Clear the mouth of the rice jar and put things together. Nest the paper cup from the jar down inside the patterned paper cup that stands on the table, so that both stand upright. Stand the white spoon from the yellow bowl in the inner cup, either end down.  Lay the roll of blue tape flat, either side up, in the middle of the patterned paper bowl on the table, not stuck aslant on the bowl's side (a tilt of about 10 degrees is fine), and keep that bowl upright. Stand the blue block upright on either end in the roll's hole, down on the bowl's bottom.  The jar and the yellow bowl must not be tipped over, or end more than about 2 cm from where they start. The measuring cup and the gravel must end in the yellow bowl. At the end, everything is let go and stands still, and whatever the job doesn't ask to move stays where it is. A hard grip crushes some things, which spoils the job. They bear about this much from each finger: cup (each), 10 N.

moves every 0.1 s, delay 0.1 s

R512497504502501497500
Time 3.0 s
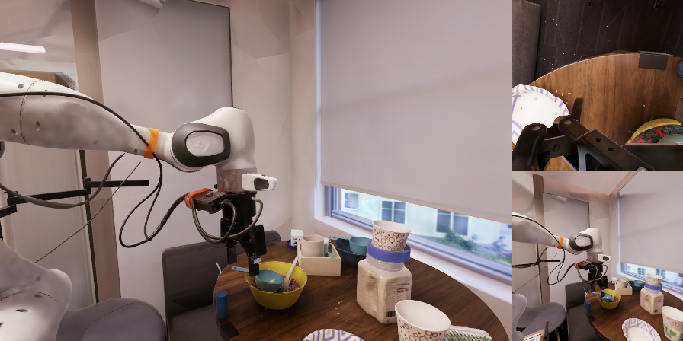C505 R491569378504599489443512582087e376497344

R523493508504503495500
R536490512506504492500
R544487514507506491500
R547486515507507491500
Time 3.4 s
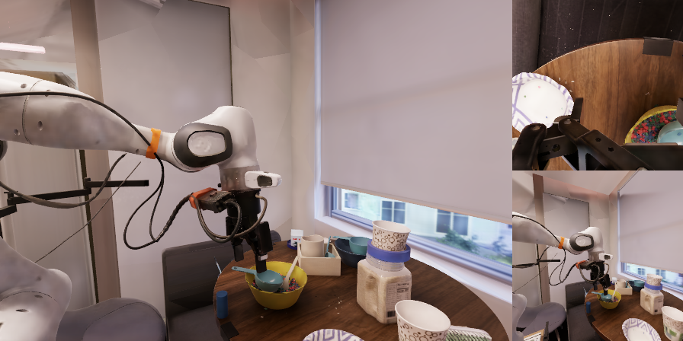C505 R499567380511599492446513583087e378497345

R549485516508507491500
R550485516508507491500
R550485516508507491500
R551485515508507491500
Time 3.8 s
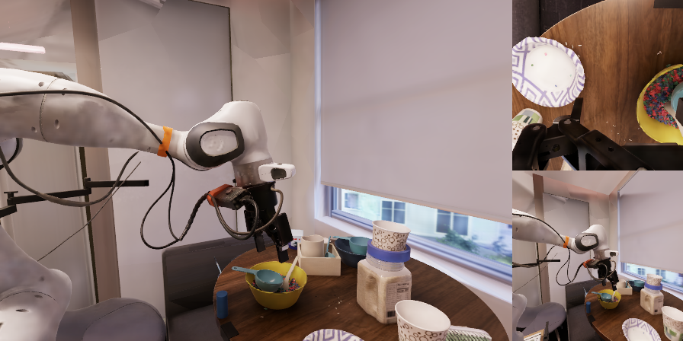C505 R510564384520598497451512586087e383496347

R551484516509507491500
R550484515509507491500
R551484515508507491500
R552484515508507491500
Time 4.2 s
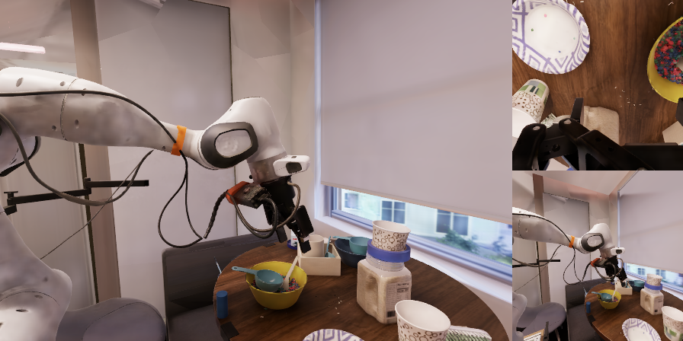C505 R525559389531595504457510590087e390495349

R551485515508507491500
R552485515508507491500
R552484515508507491500
R551484514508507491500
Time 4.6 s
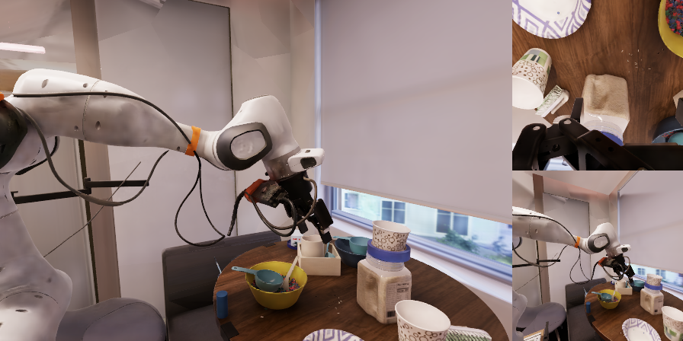C505 R538555393540591509463508593087e397495352

R550484514508506491500
R546486513508506492500
R541487511507505493500
R536489509506505494500
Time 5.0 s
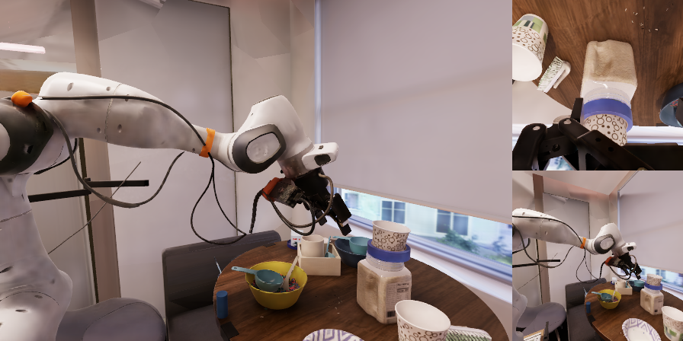C505 R549552397548587512468505595087e403495355

R529490507505504495500
R524491505504503496500
R521492504504503496500
R518492503504503497500
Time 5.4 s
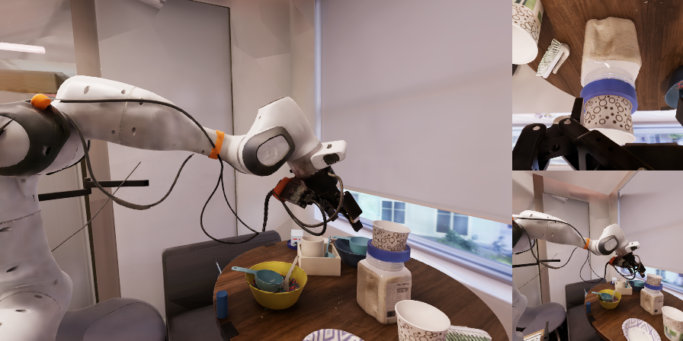C505 R557550399553584514471503596087e408496357

R517493503503503497500
R516493503503502497500
R516493503503502497500
R515494503503502498500
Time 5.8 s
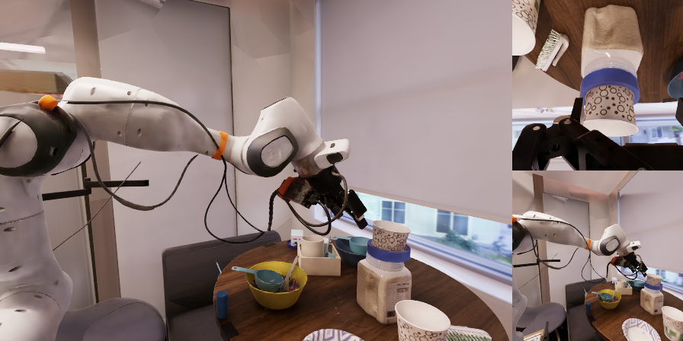C505 R560549400555582514472502596087e410496357

R512495502503502498500
R510495501502502499500
R508496500
R507496500
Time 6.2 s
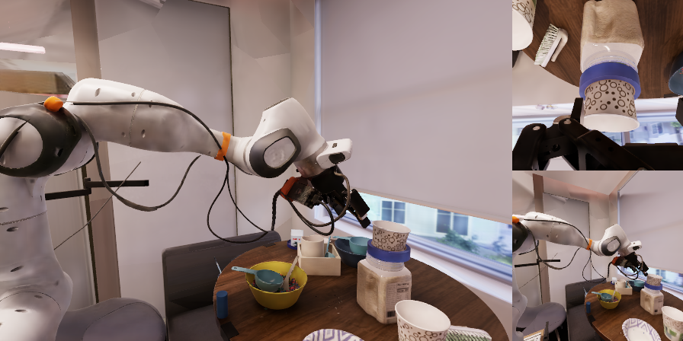C505 R561549401556581515473501596087e411497358

R506496499
R506496499
R505497499
R503498500
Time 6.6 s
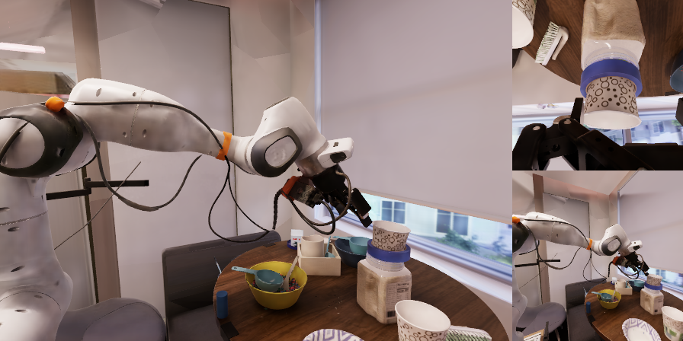C505 R563548400557581515474501596087e412497358

hold
hold
hold
hold
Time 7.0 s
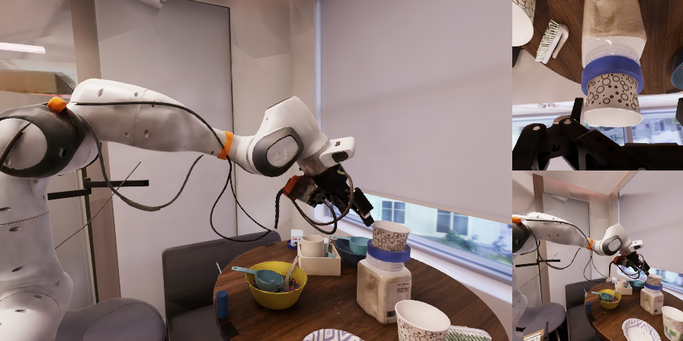C505 R563548400557581515474500597087e413497358

hold
R509509502501500502500
R520519503502500504500
R532526504502499506500
R541530504502499507500
R545530505501498507500
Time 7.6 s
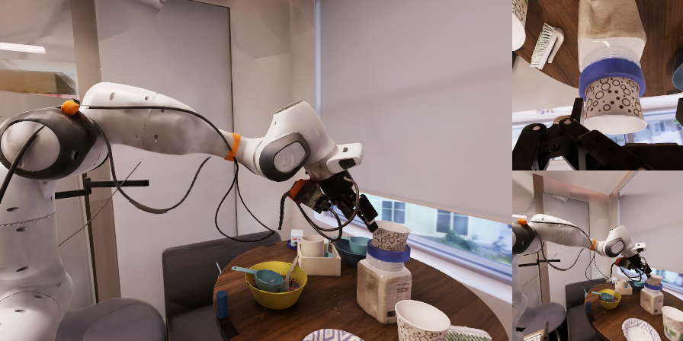C505 R569554402553583518476495597087e419499360

R536521504500498504500
R535515507499497502500
R535510509499497501500
R526504507499497501487
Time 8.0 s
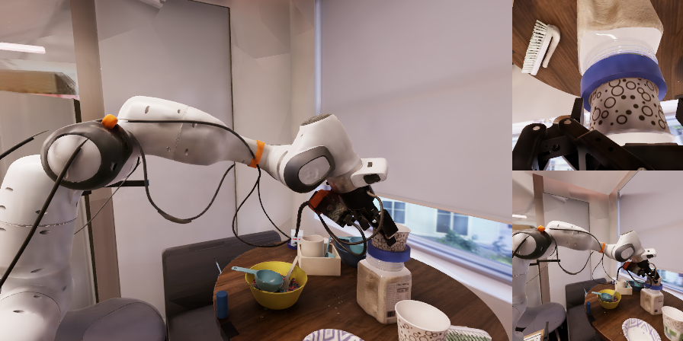C505 R578560403551584519476493597087e429503364

R517501504498497501487
R509499502498497501490
R502500500498497501500
R501502500498497501500
